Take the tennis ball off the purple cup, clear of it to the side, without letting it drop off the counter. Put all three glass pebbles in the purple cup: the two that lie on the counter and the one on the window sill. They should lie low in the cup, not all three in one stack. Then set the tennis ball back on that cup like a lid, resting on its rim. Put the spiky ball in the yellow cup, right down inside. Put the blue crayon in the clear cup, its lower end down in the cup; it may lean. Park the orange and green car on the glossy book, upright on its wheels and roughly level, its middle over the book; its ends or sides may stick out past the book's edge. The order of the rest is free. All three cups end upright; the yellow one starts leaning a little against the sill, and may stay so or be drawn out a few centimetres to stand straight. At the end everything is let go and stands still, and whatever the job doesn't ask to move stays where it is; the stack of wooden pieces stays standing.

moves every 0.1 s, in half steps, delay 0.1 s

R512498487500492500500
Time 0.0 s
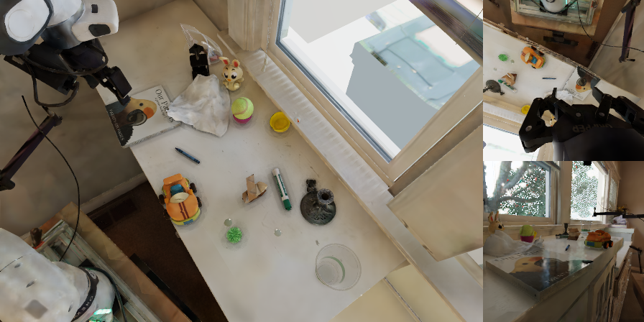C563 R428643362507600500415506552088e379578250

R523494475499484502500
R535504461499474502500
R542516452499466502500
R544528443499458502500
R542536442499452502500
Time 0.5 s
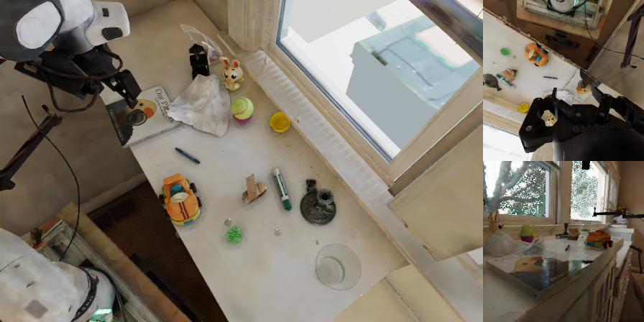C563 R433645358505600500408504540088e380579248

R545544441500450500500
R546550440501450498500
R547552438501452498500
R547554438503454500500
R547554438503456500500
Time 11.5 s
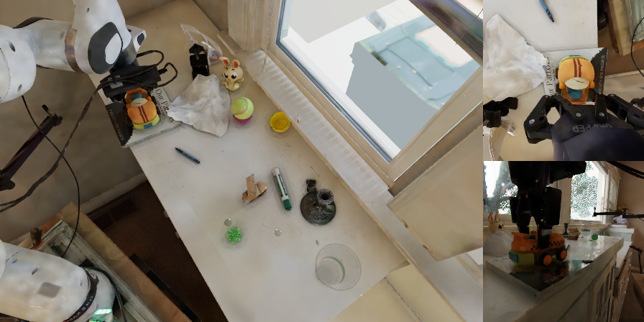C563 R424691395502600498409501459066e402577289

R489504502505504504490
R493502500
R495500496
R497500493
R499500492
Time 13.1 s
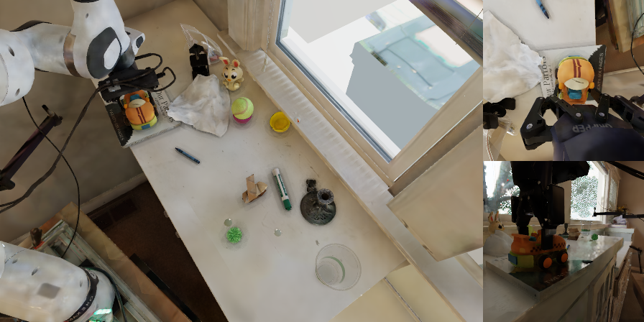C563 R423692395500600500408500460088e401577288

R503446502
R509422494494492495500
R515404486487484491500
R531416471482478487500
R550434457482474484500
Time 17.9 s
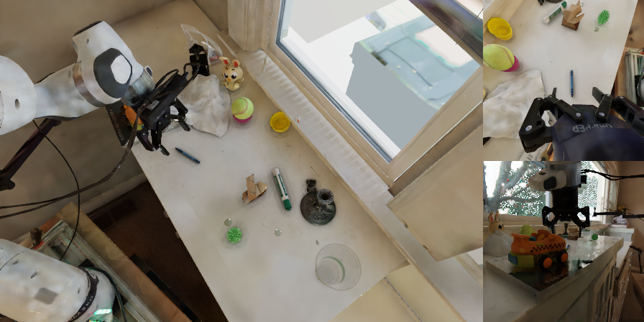C563 R457692361542587474447500415084e401575279

R498530496498502499460
R500532497501502498460
R500532500504502498464
R500530503504502498474
R500528500504502498484
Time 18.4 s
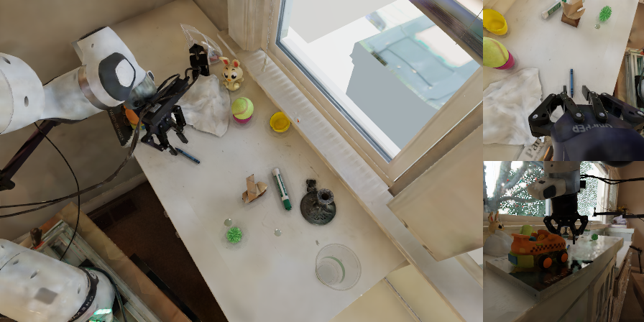C563 R457697360542586472448498415034e402575281

R498524499505502496494
R500522497505502496500
R498522496505504496500
R498524496505504496500
R498520496506504499500
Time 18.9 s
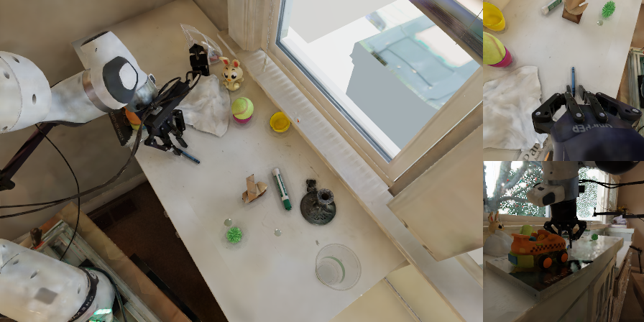C563 R457700361542586472448498415027e403576284

R498516496506502499500
R498510496506502499500
R498506496504502498500
R497506493504502498500
R497506493504502498500
R497506493
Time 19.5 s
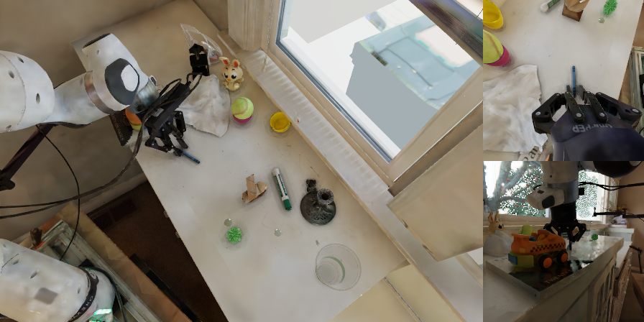C563 R457701361542586472447498415027e403576285

R497506493
R496506492
R497506493
R497504493
R497504493
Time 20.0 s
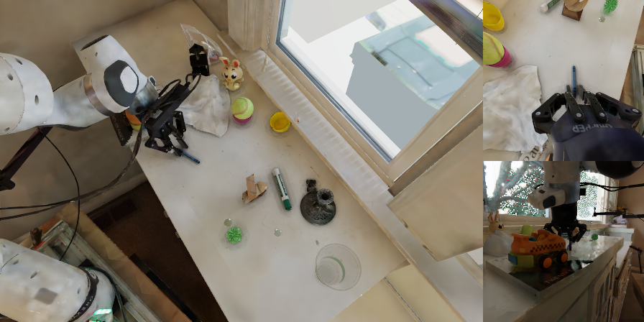C563 R457701361543586474447500415027e403576284

R497504493
R496504495
R496504495
R496504495
R498504496500502500472
R498506496500502500472
R497506498499502502476
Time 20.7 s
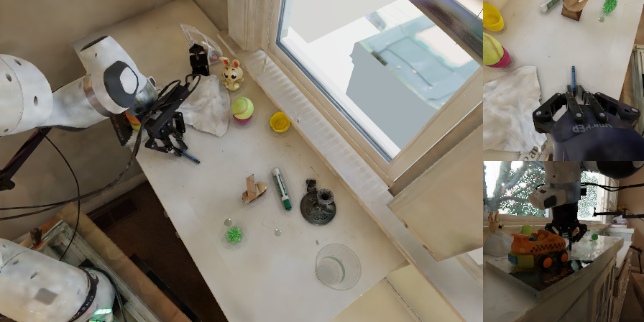C563 R457701360543586473447500415014e403576283

R497506500499500502486
R498506503499500502493
R498506503499500502493
R501484498506510499493
R506462495511522498493
R520442482515528496493
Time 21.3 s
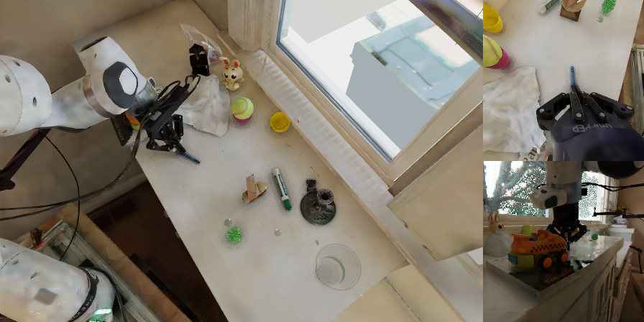C563 R457701360543586473444502417007e402576282

R535420471518532496493
R546410460516528494493
R553406450516524494493
R545420451519530494493
R533434457522538494493
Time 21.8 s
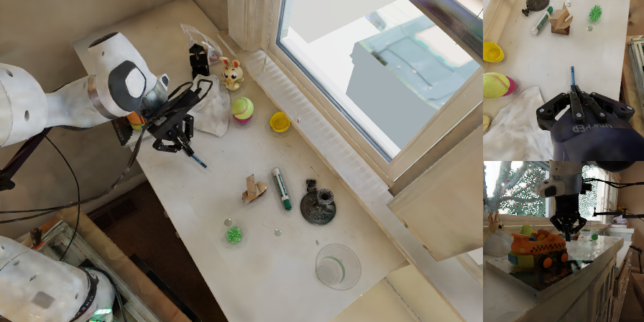C563 R466692354541588474431511429007e401575275

R527444463526544492493
R525450469527546493493
R533452467529546491493
R540450465530546492493
R550448457531546491493
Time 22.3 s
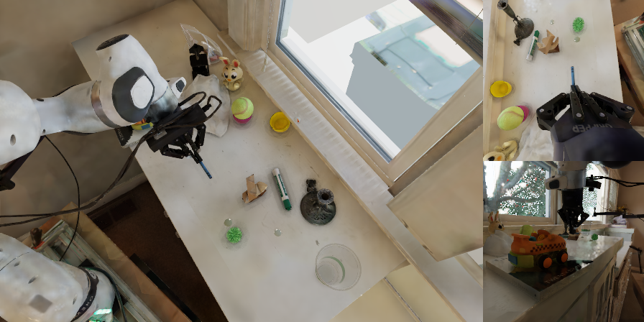C563 R473688346539589475415524453007e398574268

R558446451533546492493
R563446447533546492493
R564444445533546492493
R566444446531546491493
R565446448533546489493
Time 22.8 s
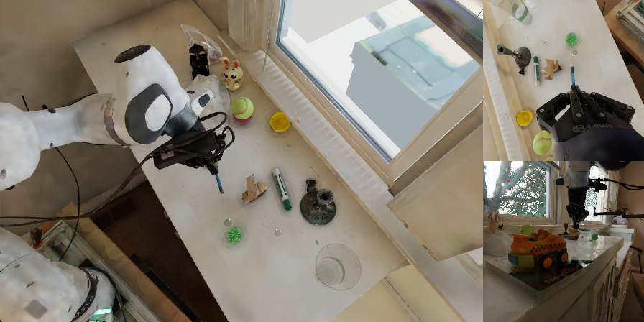C563 R485683335537591479407535486007e396575262

R563446450533544489493
R565448448531544491493
R566446446530544489493
R566446446530544489493
R567446448530544489493
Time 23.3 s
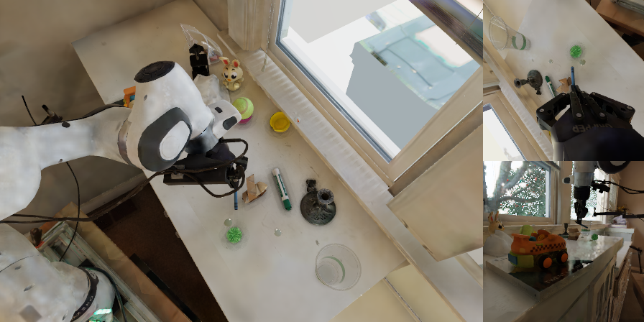C563 R498678324537591484410540519007e393575258

R569444449530546489493
R572442448530546489493
R575440451530546489493
R578440450530546489493
R578440450530546489493
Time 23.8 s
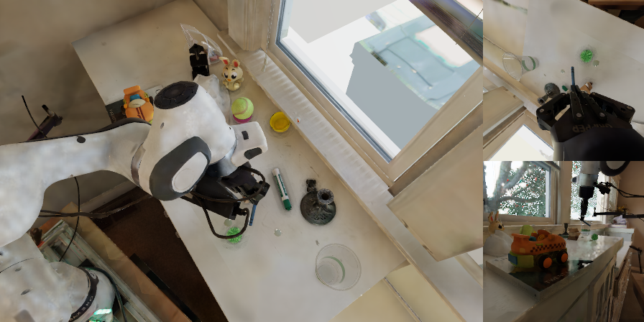C563 R510673313539591488424539551007e392575257

R581442450530546489493
R581444450530544489493
R583446449529544491493
R586448449527546490493
R589448448527546490493
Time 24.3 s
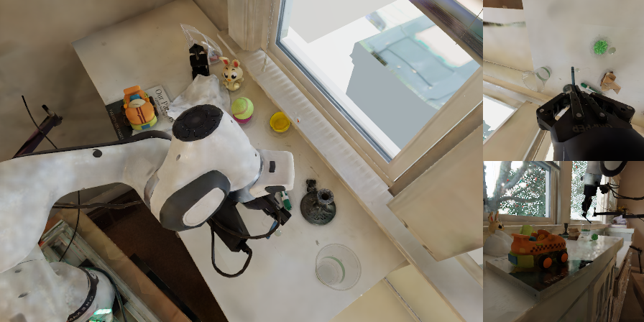C563 R522667301541591493445531577007e393575257

R591450449527546490493
R591450449526546492493
R589450448526546492493
R584452455524546490493
R578454457525546489493
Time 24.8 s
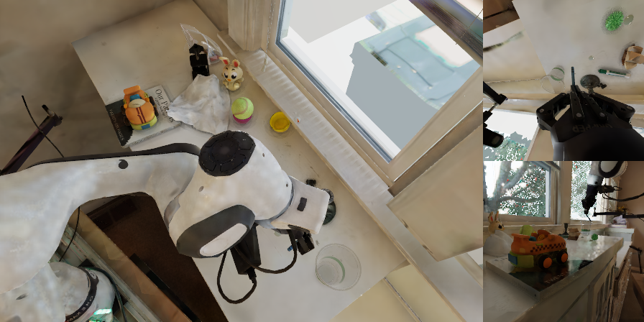C563 R534662291545589495473519594007e396575259

R568460468525546489493
R560462472527546490493
R557464472524542490493
R557462472523540492493
R558464471516526494493
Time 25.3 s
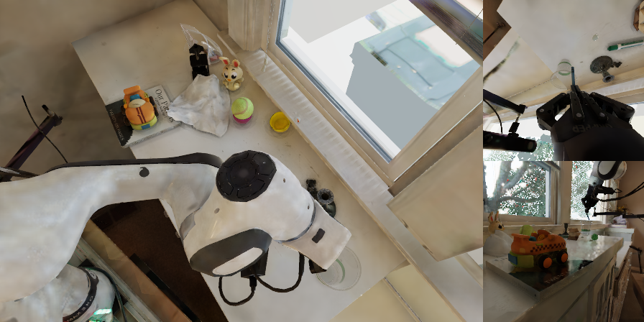C563 R542660284548587496502504600007e400575261

R554466473508514496493
R552468476504506498493
R547470480
R543470484
R537470490
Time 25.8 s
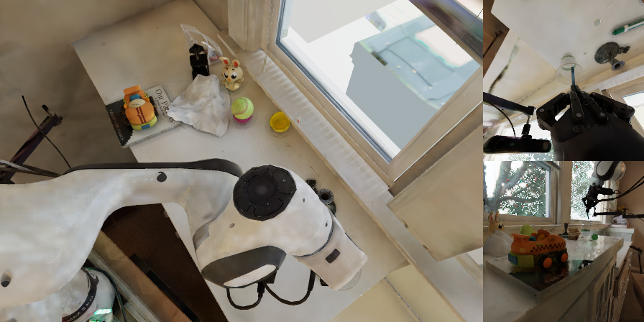C563 R548659280549587496510499599007e404575263

R533474492
R530480492498494499493
R530484492498494499493
R529484494498494499493
R527480497497494498493
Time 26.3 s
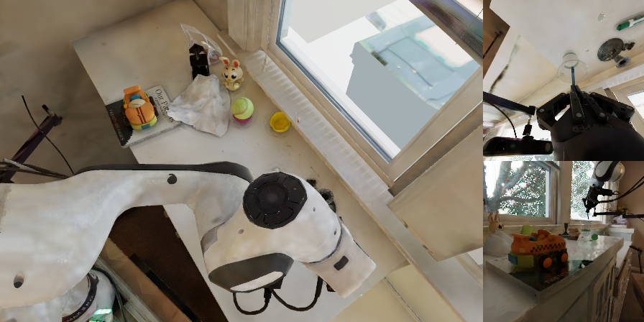C563 R550660278549587495511499599007e406575264

R523476499497494498493
R522472501498494499493
R519470501498494499493
R519470501498494499493
R514476501
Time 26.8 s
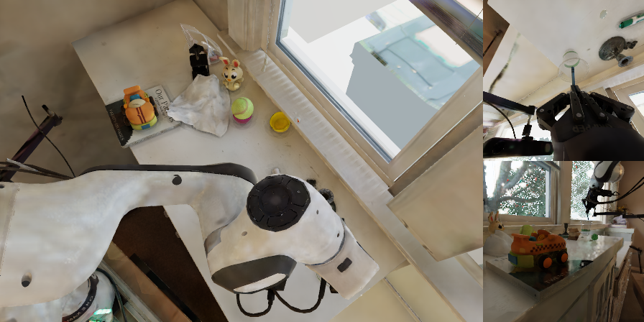C563 R552659278550587496510500600007e407575264

R508486503
R500496503
hold
R497504500
R497502498
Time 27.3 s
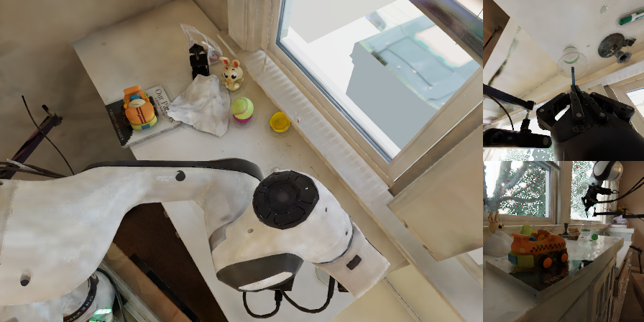C563 R553657278550587496508500600007e408575264

hold
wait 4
R502526504
R504552508
R504578508
R505588506
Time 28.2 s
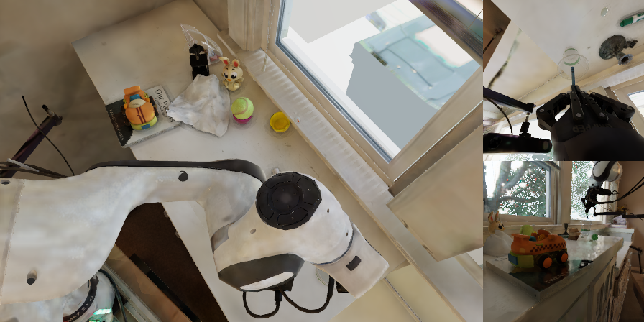C563 R553661278548588495508501600007e410575265

R505576506
R505566504
R503552502
R500544503502500494493
R499538502502500494493
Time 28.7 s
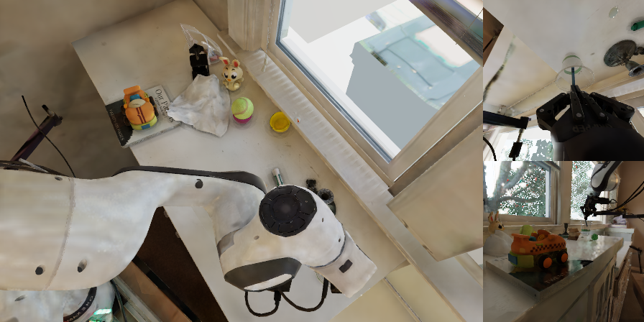C563 R554673279547588495508502600007e415576269

R499532502502500494493
R499528502504500495493
R499526502504500495493
R499524502
R499524502
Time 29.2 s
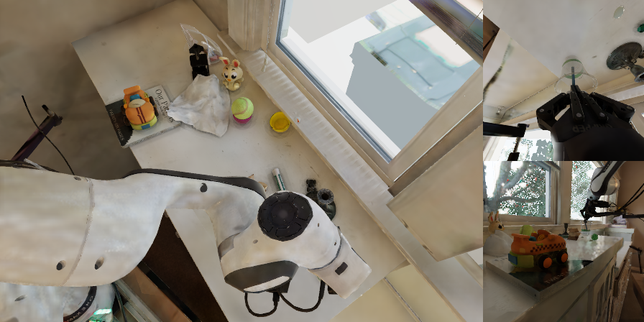C563 R554678279548588495508501600007e417577270

R497520500
R497516500
R497510500
R497506500
R497506500
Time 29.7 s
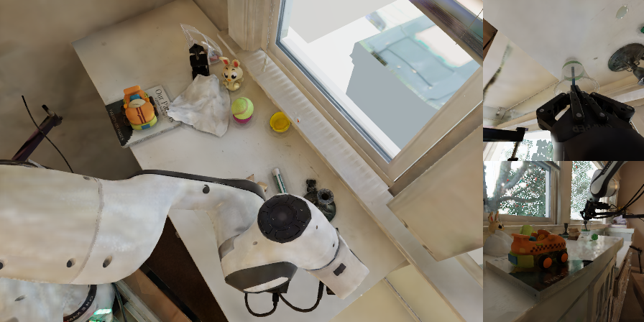C563 R554680279548588495508501600007e418577271

R497506500
R497506500
R497504500
hold
hold
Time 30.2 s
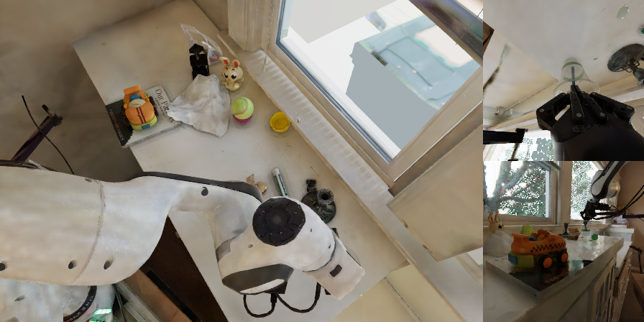C563 R554681279549587496508500600007e418577271

hold
hold
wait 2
R499498502500500500514
R499498502500500500508
R499498502500500500508
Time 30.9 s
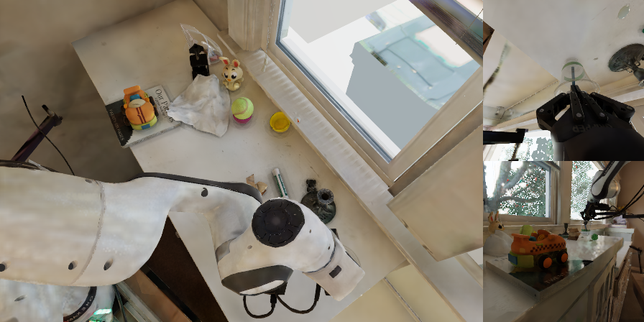C563 R554681279550587496508500600016e418577271

hold
R494480501
R492460501
R483436503500504503500
R474420501501506506500
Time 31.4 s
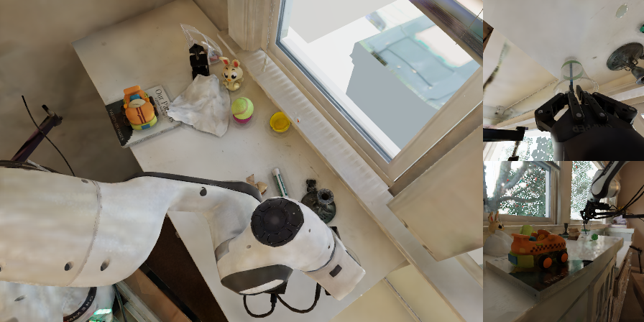C563 R554678279550586497508499600015e416577269

R451434507500510510500
R431458514500512510500
R416484521503522520500
R404504524506528526500
R401514525506532529500
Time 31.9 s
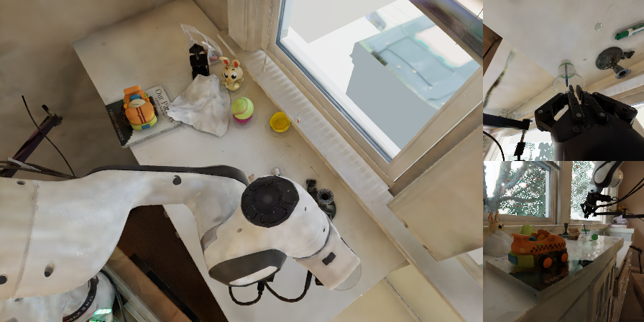C563 R544670284543590496514497599015e407575265

R402514523507532527500
R404516524507532525500
R401516525507530525500
R401516527508530523500
R400514529508530523500
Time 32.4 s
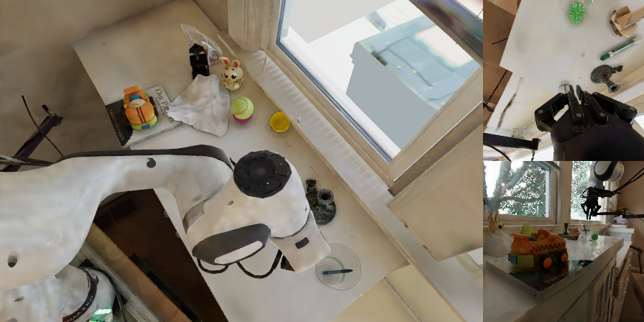C563 R528673289527596494530497595015e400575262

R399514531508530523500
R399514531510530524500
R399516531510534527500
R399516531511536530500
R405518530509536529500
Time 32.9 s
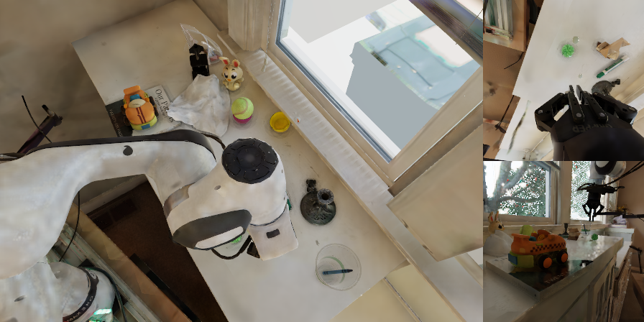C563 R511676295512599497545497589015e395575261

R415518530508532526500
R435514522506526519500
R446516517503518512500
R452516512501514508500
R455516512501512506500
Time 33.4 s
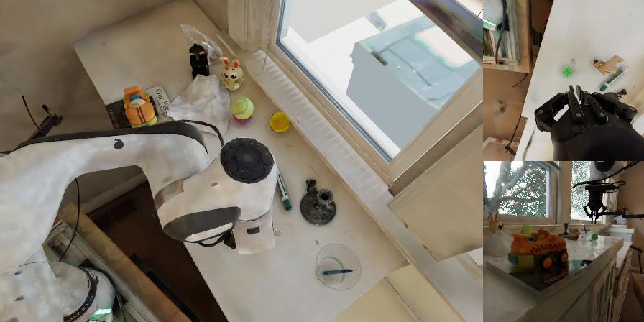C563 R501680299501600500555499584015e393575260

R459512512499510504500
R466510510500508503500
R474510508499508502500
R481514506500508500500
R486516505500508500500
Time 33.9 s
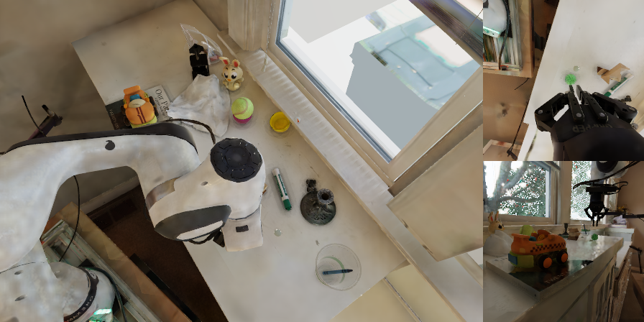C563 R496683300499600500555500583015e391575259

R491518506500508500500
R494512505500508500500
R496508505501508498500
R498504506501508498500
R499502504501508498500
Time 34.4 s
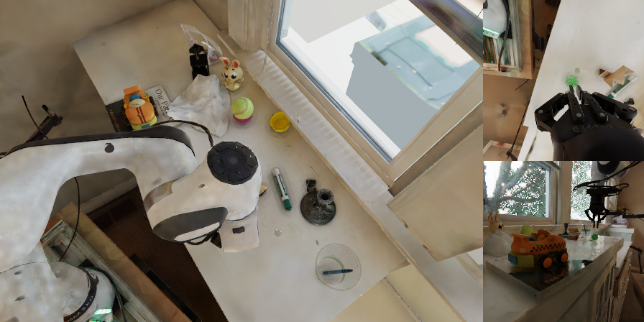C563 R495685300499600500555500583015e391575259

R499502504500508500500
R499502504500508500500
R499500504500508500500
hold
hold
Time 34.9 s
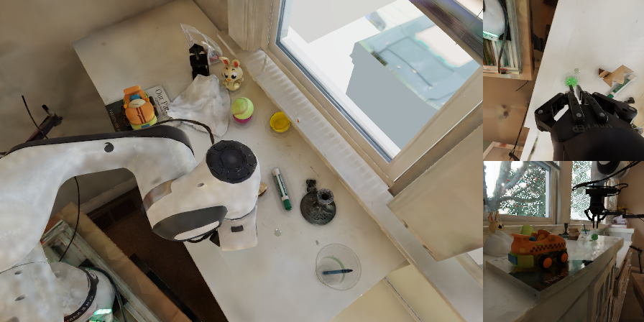C563 R495685301500600500558500582015e391575259

hold
hold
hold
hold
hold
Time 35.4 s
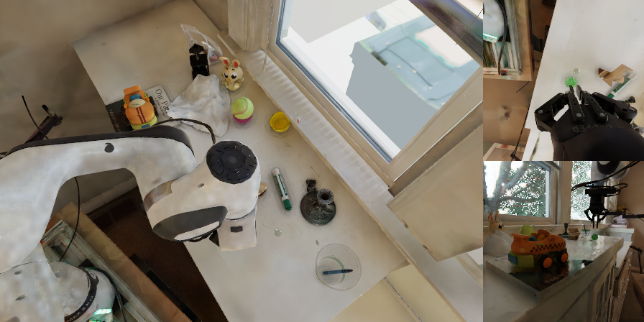C563 R495685301499600500559500581015e391575258

hold
R501522498498498499540
R502542497498498499540
R504542495498498499540
R504548495499498502532
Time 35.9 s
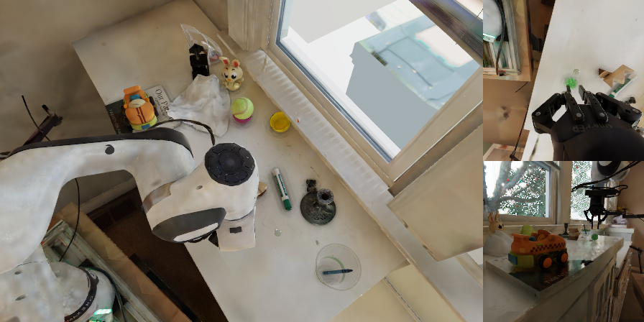C563 R494688301500600501559499581037e392575259

R506546495499498502523
R505544496497498500513
R505542496
R504536498
R505530496
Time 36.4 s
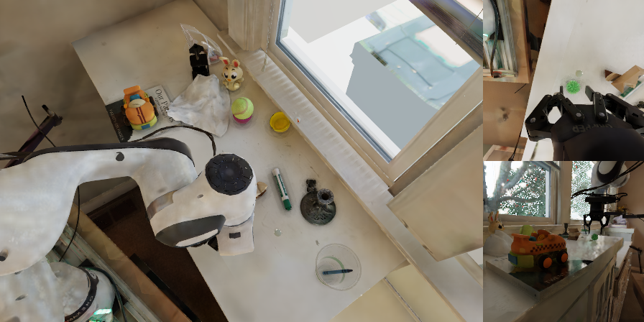C563 R495695301501600501559499581059e395575261

R505526496
R505526496
R505526496
R504522498
R504516498
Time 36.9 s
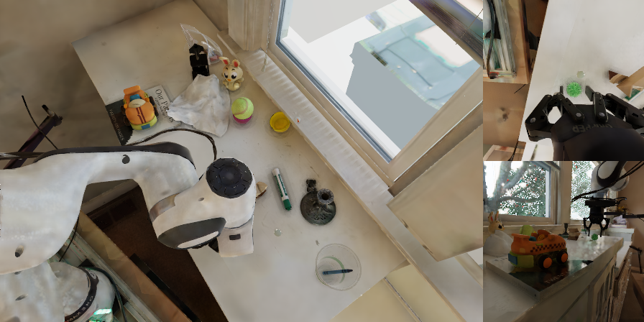C563 R495698301501600500559499581059e397575262

R504512498
R504508498
R504508498
R504506498
R504504498
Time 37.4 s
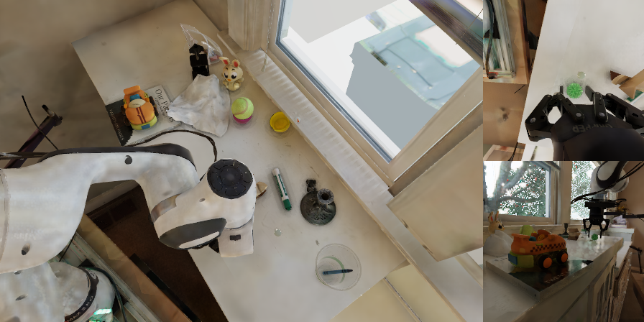C563 R495699301500600500559500581059e398575263

R504502498
hold
R503498500
R503496500
R503496500
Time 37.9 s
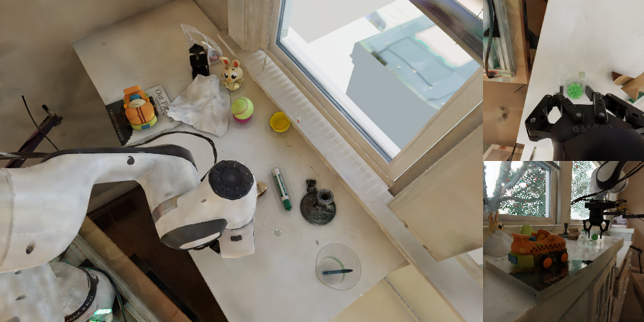C563 R495700301500600500558500581059e399575263

hold
hold
hold
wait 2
R498502499500500503460
R498502499500500503460
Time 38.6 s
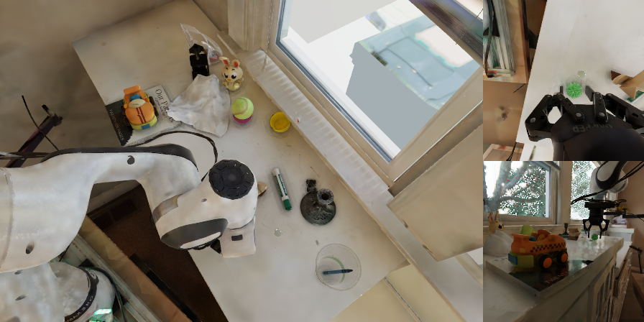C563 R495700301501600500558500581056e399575263

R498502499500500503460
R497500500500500503460
R497500500502500501464
R497500500500500500471
R501480508500494497471
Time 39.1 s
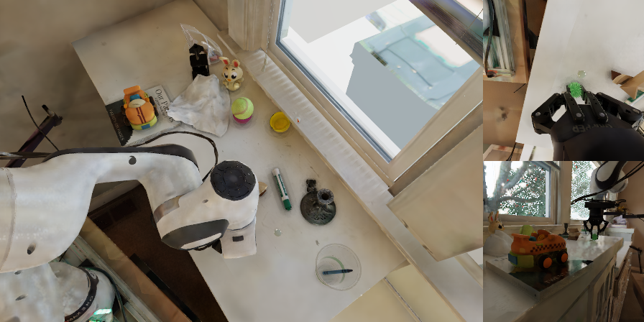C563 R496700300500600500558500582029e399575263

R504460518501486496471
R508436530500478493490
R509416539500472490490
R507406545499468487490
R506402544499468487490
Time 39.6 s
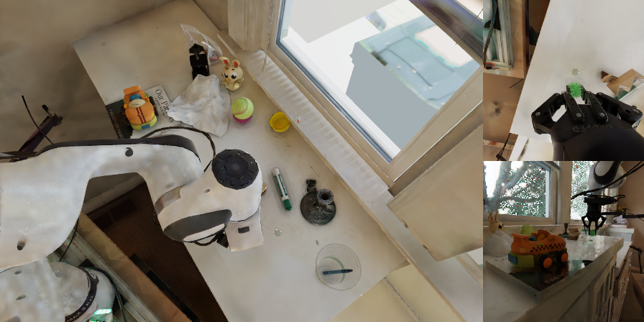C563 R498691305503600501548498588029e397575262

R506406544498466486490
R507410545496466485490
R513418551496464485490
R516426556494464484490
R519438563494464484490
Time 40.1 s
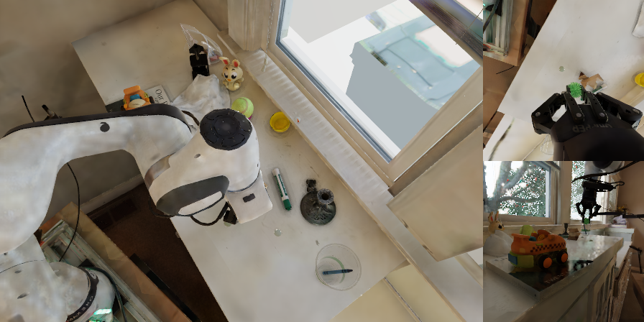C563 R501676315510599504528493596029e393575260

R521446570494462484490
R525460575494460484490
R530472581493456483490
R535490585494458481490
R541500591494460481490
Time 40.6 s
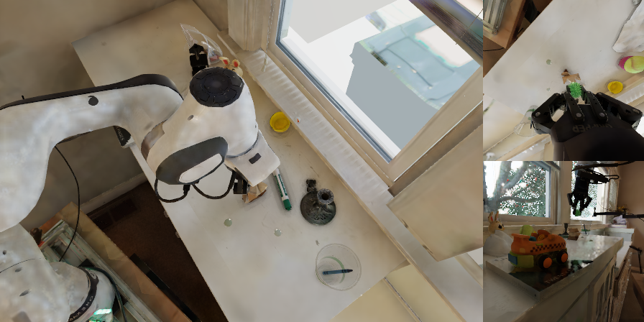C563 R504667329516598508502492600029e395575261

R544510593494462481490
R544514596496464482490
R544516596497466480490
R543516598498466482490
R540516598498466482490
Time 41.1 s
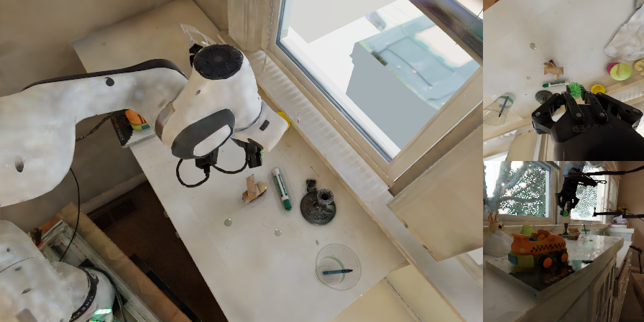C563 R509670345522597511480494598029e403575269

R539514600497466483490
R538514601498464482490
R538514604500462483490
R537516603501458481490
R535518602501454481490
